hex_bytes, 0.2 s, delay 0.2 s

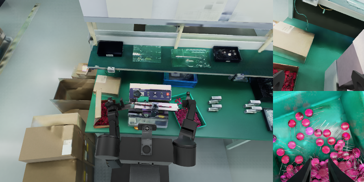R 467 1417 691, 2 93 38, 100 0 -5, 25. L -159 1221 633, 4 36 93, 95 -29 7, 99. Camera 1502, 1 86 51, 100 -1 0

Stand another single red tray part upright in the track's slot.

8248078A87FB8067FFBFE800800800800800800027
